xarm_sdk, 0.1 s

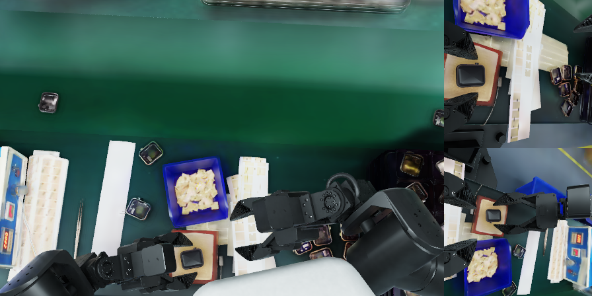R 231 25 155, -14 62 -77, 98 22 0, 47. L 186 112 36, 14 -62 -77, -98 -22 -1, 50. Camera 151 48 1089, 25 1 -97, 5 -100 0
right.set_servo_cartesian([231.3, 25.5, 154.5, -179.8, -39.9, 102.6])
right.set_gripper_position(429)
left.set_servo_cartesian([186.3, 111.9, 35.6, -179.6, -39.9, -77.6])
left.set_gripper_position(461)

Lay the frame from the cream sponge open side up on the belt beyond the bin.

right.set_servo_cartesian([231.3, 25.7, 154.6, -179.9, -39.8, 102.6])
right.set_gripper_position(437)
left.set_servo_cartesian([186.2, 111.9, 26.8, -179.5, -39.9, -77.7])
left.set_gripper_position(434)
